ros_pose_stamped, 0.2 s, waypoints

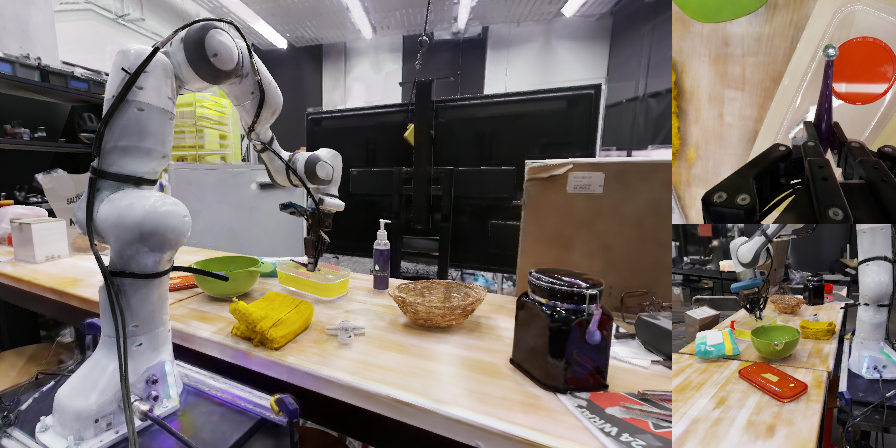R 475 -99 70, -26 5 -96, 96 13 -25, 16. Camera -396 -593 340, 89 43 -14, 43 -90 0
pose: {position: {x: 0.4752, y: -0.0991, z: 0.0702}, orientation: {x: -0.658, y: -0.741, z: 0.069, w: 0.114}}
gripper: {position: 0.0158}

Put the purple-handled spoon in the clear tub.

pose: {position: {x: 0.4701, y: -0.0991, z: 0.0516}, orientation: {x: -0.666, y: -0.736, z: 0.060, w: 0.104}}
gripper: {position: 0.0000}
